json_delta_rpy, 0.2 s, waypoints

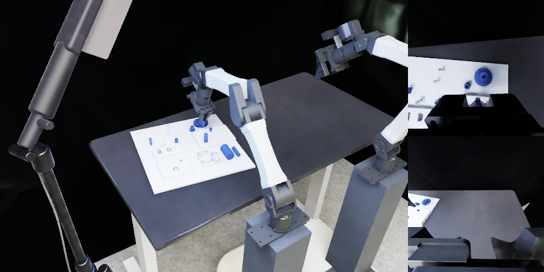R 339 -251 234, 77 0 -64, 1 -100 0, 74. L 533 191 67, 45 -9 -89, -9 -99 5, 10. Camera -520 848 886, 69 -43 -58, -53 -85 0

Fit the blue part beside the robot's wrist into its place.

{"right": {"position": {"x": 0.0, "y": 0.0, "z": -0.2}}, "left": {"position": {"x": -15.1, "y": 64.9, "z": 23.8}, "rotation": {"roll": -1.3, "pitch": -2.0, "yaw": -2.6}, "grip": 0.00}}
